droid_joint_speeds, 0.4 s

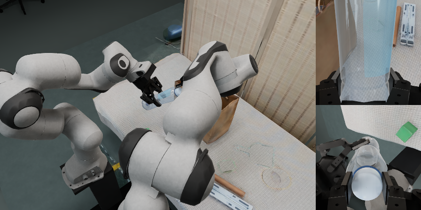R joints -1 1 23 -111 46 99 -39, 428 109 399, -37 62 -69, -8 -76 -64, 34. L joints 12 -41 -1 -164 -56 126 58, 377 188 306, 36 -61 -71, -86 -51 0, 49. Camera -82 -411 1170, 38 51 -77, 80 -60 0

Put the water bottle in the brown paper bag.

[0.00, 0.02, 0.00, 0.02, -0.01, -0.03, 0.00, 1.00, 0.00, -0.01, -0.01, -0.01, -0.01, 0.02, -0.02, 0.00]
